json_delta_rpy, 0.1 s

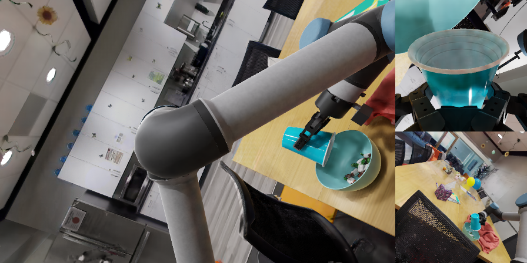R 510 -112 158, -34 93 -13, -78 -20 60, 75. Camera 74 -546 568, 57 79 -21, 23 -40 -89

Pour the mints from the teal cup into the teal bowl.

{"arm": {"position": {"x": -0.5, "y": -0.8, "z": 0.3}, "rotation": {"roll": 0.4, "pitch": -0.4, "yaw": 0.0}}}
